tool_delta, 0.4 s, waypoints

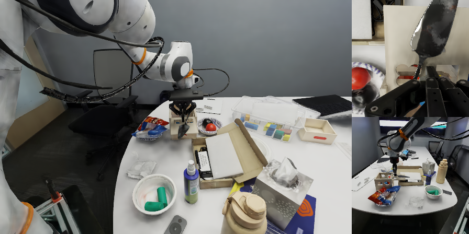R 13 453 692, 0 100 -1, -100 0 -3, 0. Camera 602, -2 54 84, 100 5 0

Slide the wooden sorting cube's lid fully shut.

R500502510499500501499
